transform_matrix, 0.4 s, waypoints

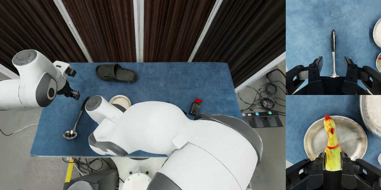R 315 80 37, -17 -18 -97, 74 -68 -1, 26. L 462 311 179, 0 0 -100, -29 -96 0, 45. Camera 194 -50 893, 37 1 -93, 3 -100 0
right matrix: 0.653 0.738 -0.171 0.315 0.716 -0.675 -0.176 0.080 -0.245 -0.007 -0.969 0.037; gripper: 0.026
left matrix: 0.958 -0.286 0.004 0.462 -0.286 -0.958 0.003 0.311 0.003 -0.004 -1.000 0.179; gripper: 0.045

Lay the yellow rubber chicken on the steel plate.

right matrix: 0.655 0.737 -0.169 0.316 0.715 -0.676 -0.176 0.080 -0.244 -0.006 -0.970 0.036; gripper: 0.000
left matrix: 0.958 -0.286 0.004 0.462 -0.286 -0.958 0.004 0.311 0.003 -0.006 -1.000 0.179
